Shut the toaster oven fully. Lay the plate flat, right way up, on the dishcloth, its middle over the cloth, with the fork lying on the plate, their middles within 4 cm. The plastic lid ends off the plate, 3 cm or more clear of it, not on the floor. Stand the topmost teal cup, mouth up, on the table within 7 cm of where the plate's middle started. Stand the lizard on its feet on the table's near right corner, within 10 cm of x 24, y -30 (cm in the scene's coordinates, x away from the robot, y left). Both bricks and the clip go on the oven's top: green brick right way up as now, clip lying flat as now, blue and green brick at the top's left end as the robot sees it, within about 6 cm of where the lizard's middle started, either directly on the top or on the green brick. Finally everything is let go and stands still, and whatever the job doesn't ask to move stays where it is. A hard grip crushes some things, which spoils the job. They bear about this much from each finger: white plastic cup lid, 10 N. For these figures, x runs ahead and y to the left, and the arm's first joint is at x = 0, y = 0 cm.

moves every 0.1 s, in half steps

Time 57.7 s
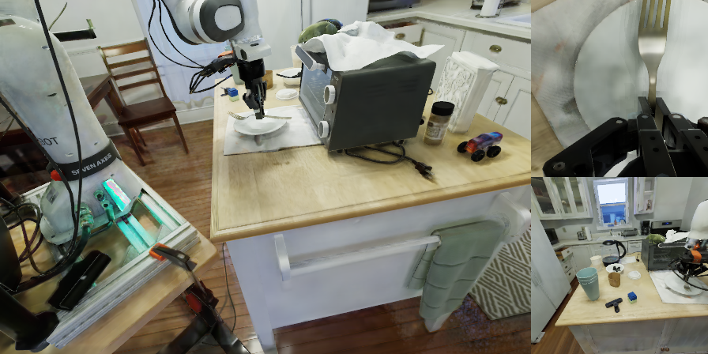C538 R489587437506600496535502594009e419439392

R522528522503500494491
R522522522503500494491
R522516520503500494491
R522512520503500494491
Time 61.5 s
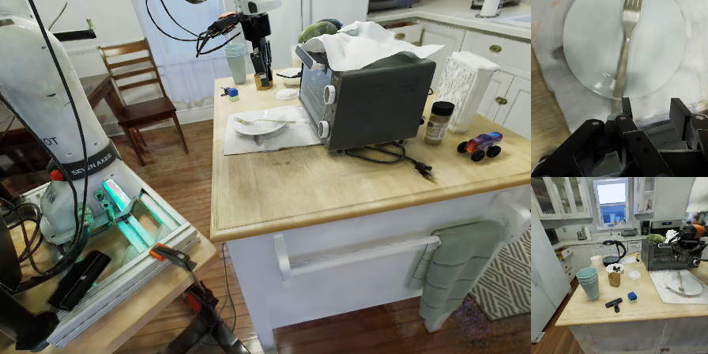C538 R498560444510599498517500599040e410435384

R528356555499454510506
R530362559499454512510
R532364562499452512505
R543380567499452514510
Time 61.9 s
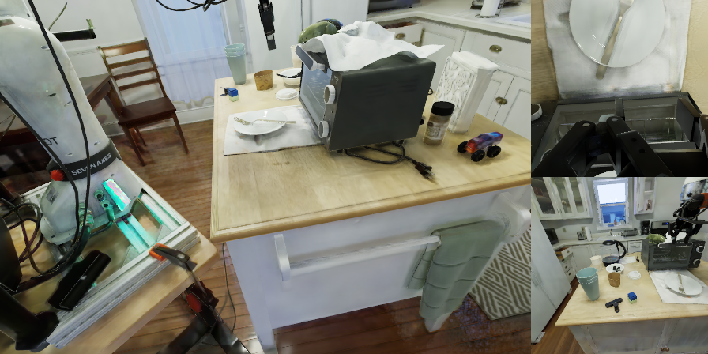C538 R504538450509600499495502600052e408435382

R555394570501452514506
R569428572501454514511
R581458571499458514506
R584484563499464514505
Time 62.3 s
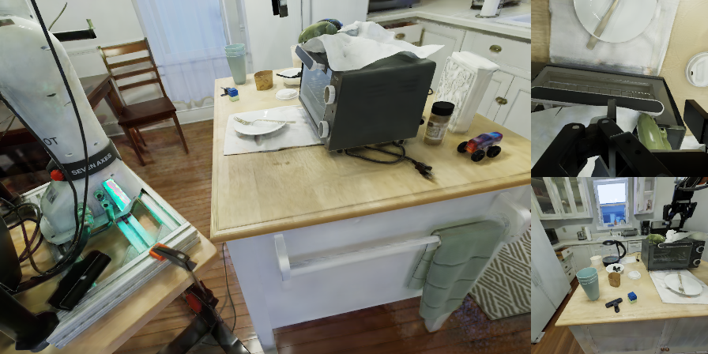C538 R511524455508600500477501597063e411436385

R590502562499466512506
R596512560499466512506
R594514560499468512500
R577514554501474512500
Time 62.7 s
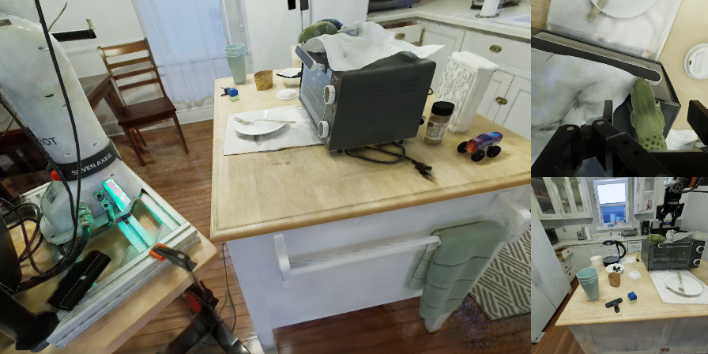C538 R524523461506600500462503592069e422441394

R567514553501476512506
R559514550501478510506
R551512548501480510500
R544512545501482510500
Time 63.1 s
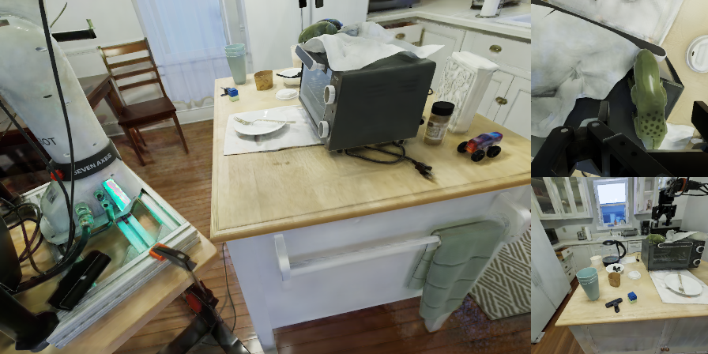C538 R533523464505600499455503589076e429446399

R538512542503484510500
R530514539503484508500
R526514537503486508500
R520514536503486508500
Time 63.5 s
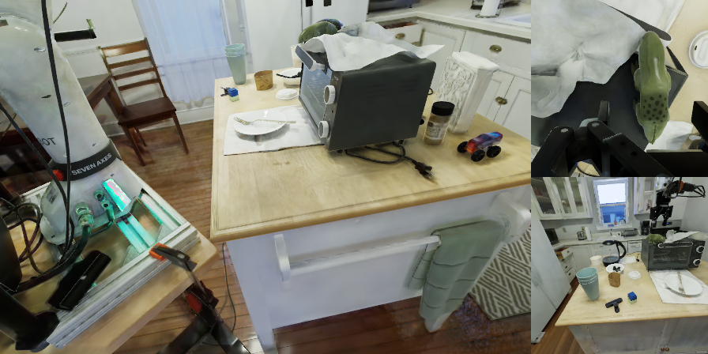C538 R538523466504600499451503587076e434449402

R518514536503488508500
R518514536503488508500
R513516533503488508500
R507516531503490508500
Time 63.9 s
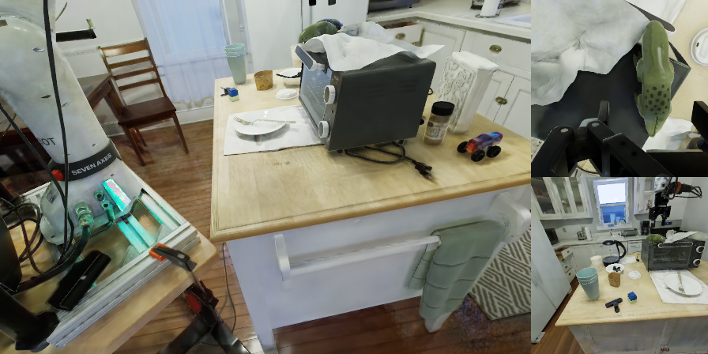C538 R540523466504600498449504586076e436452403

R501516530505492509500
R497514528505492509500
R495514528505492509500
R495514528503492508500
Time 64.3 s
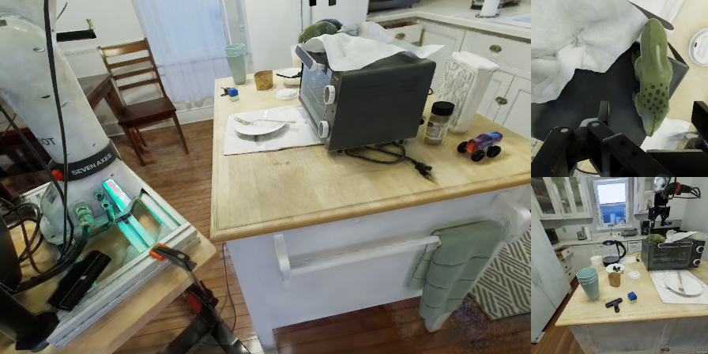C538 R540524467503600499448503586076e437452404

R500512524503494506500
R502510518502496504500
R503504510
hold
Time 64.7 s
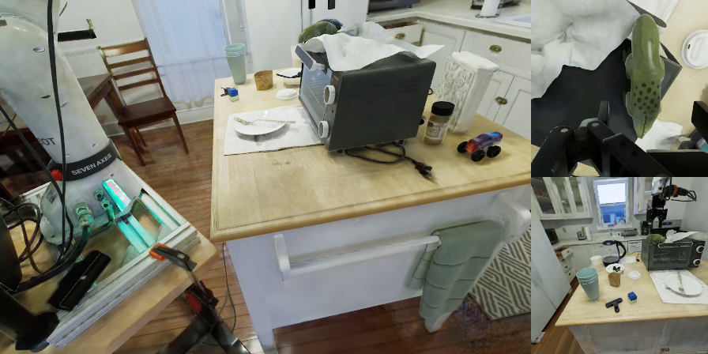C538 R540526470500600500446500584076e439455406

R500496500
R498494498
R496496496
R496498498
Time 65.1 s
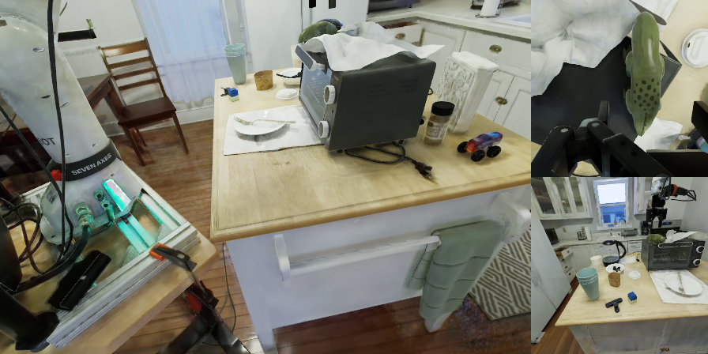C538 R541525471500600500446500584076e439455406

R496500498
R496500498
R496500498
R496500498
R496500498
R498524496500500500493
R498542496500500500493
R500554496500500500495
R506544501
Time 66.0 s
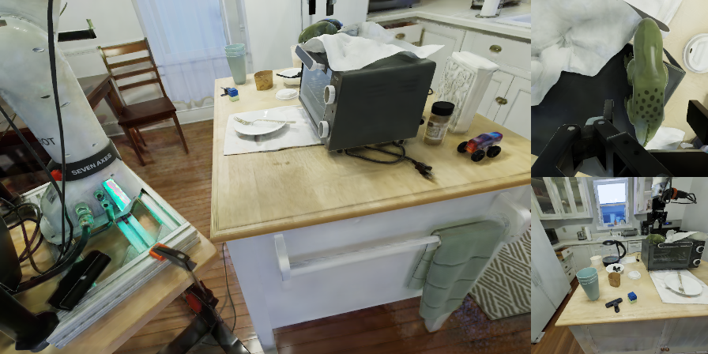C538 R540530469499600499446500584068e439455406

R510540503
R512536505
R511536507
R511534507
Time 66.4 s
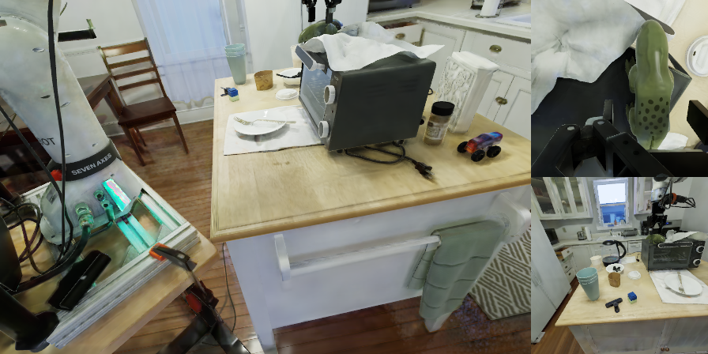C538 R539534469498600499446500584069e439455406

R511532507
R511530507
R513528507
R513528507
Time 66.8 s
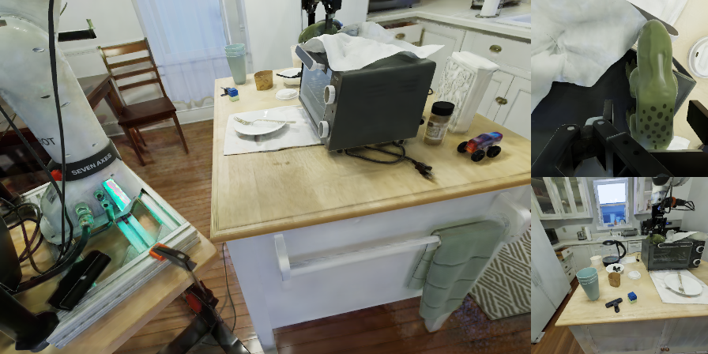C538 R539537469498600499446500584069e440456406

R513522507
R513516507
R511512509
R511510509
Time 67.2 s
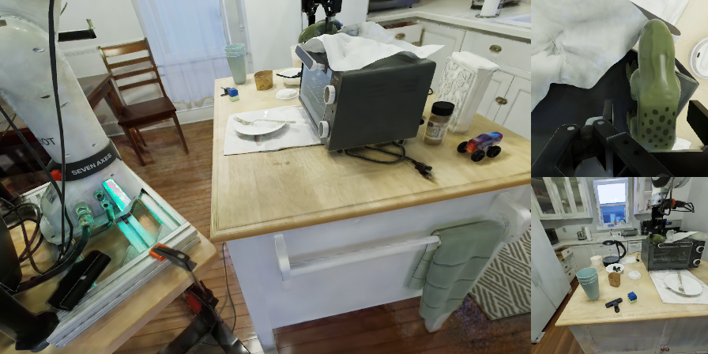C538 R539539469498600499446500584069e440456406

R513510509
R513510507
R510508505
R506506503
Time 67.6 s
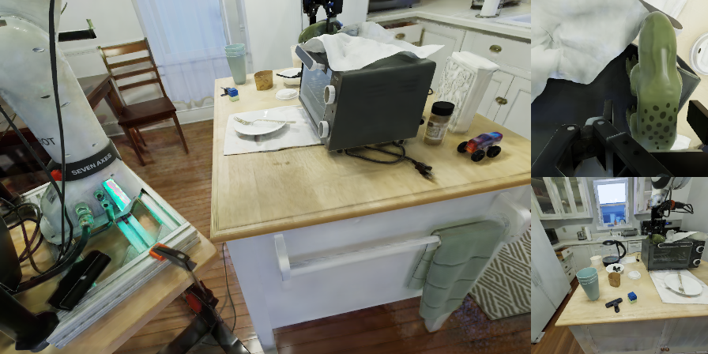C538 R540539470500600500446500584069e440456406

R504502502
hold
hold
hold
R498504502500500500491
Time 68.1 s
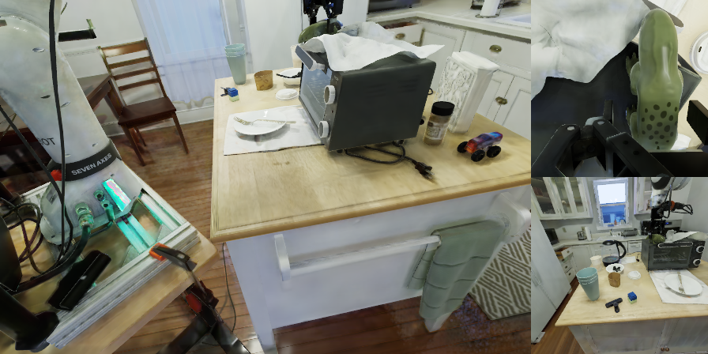C538 R541540470500600500446500584068e440456406

R493510505498500500491
R494510503498500500484
R496510504498500500492
R496506502498500500460
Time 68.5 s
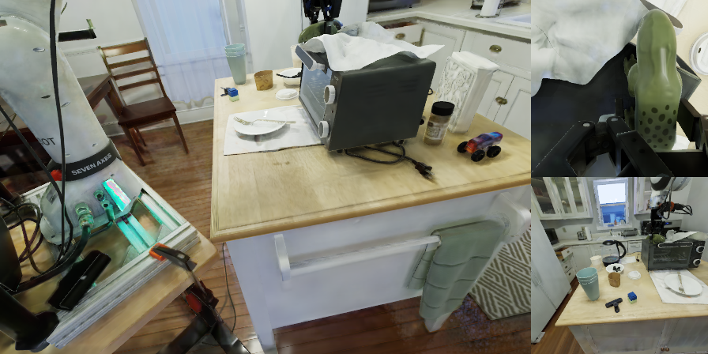C538 R540541470500600500446500584050e440456407

R498502502498500500460
R498500502500500500460
R498500502500500500460
R498500502500500500460
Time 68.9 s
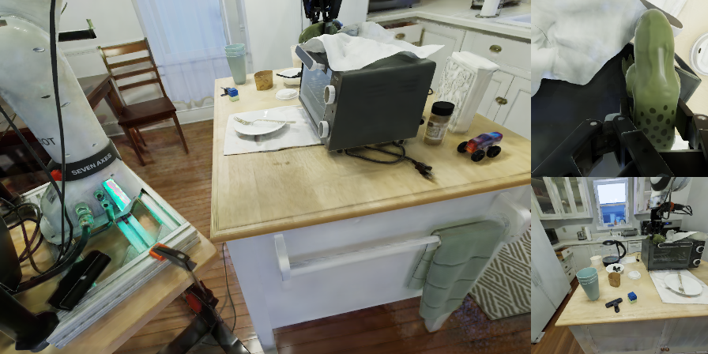C538 R540541471500600500446500584042e440456407

R498500502500500500460
hold
hold
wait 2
R492458495
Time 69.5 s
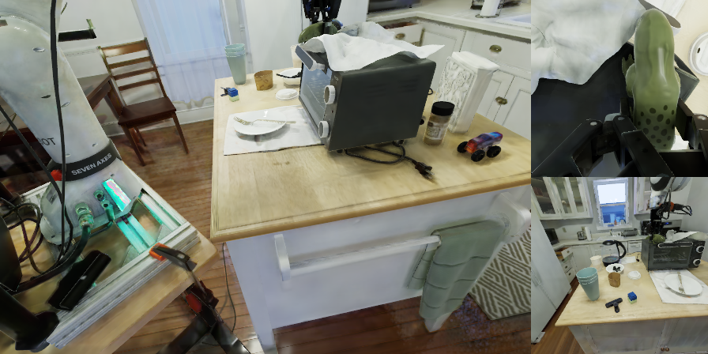C538 R540541471500600500445500584042e440456407

R487416491
R462406478
R437410465498502502490
R418428455
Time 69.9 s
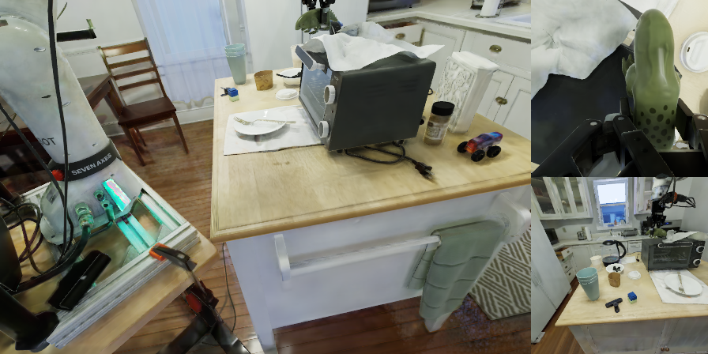C538 R538532471501600502445499583042e437453405

R401454443496506504490
R394472435494506503490
R393482429494508501490
R420486439494506497490
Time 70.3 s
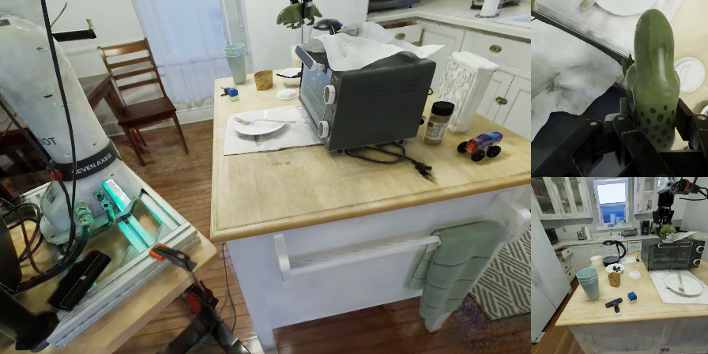C538 R524527465498600501446498584042e427444398

R424492438496506496490
R422498438496506496490
R415504433496506496490
R430500442496504496490
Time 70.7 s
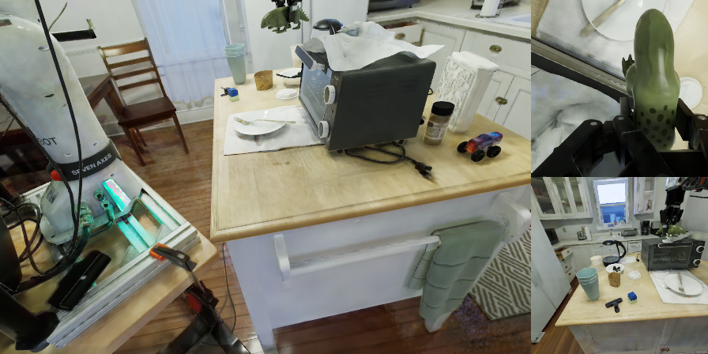C538 R513528459497600501447498585042e418439391

R430502440497504494490
R428502436497506494490
R421508431497506494490
R440502443499506494490
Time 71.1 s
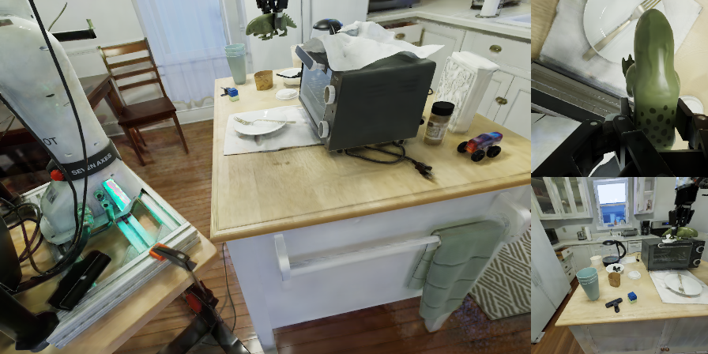C538 R504530453497600500448498585042e411436385

R444508438499504494490
R447512430499504494490
R450518424499506494490
R459526413499506494490
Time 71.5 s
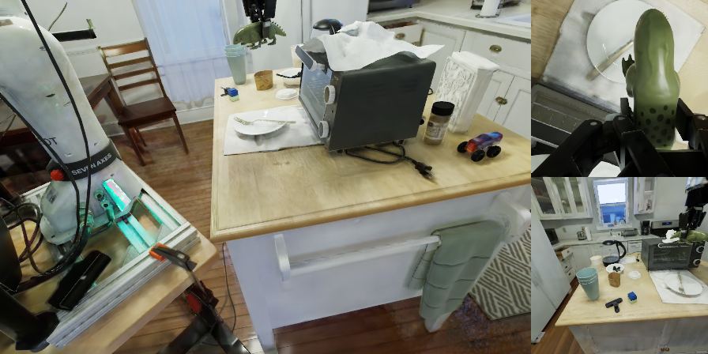C538 R495533445497600501449498586042e403434377

R468530406499506494490
R474534403499506494490
R484536400499504494490
R490538400499502494490
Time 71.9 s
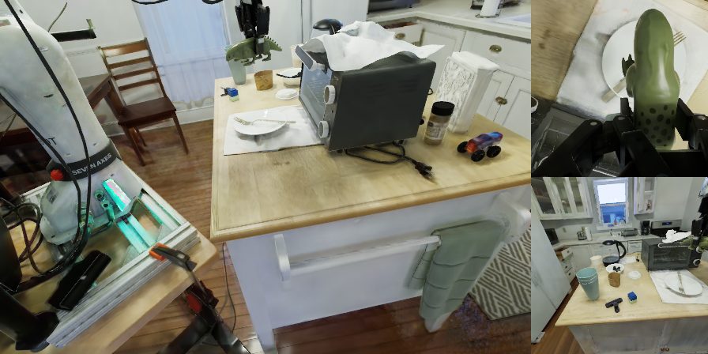C538 R491540433498600501452498588042e398433372

R494540401
R498528423
R498528423498500496490
R500528422
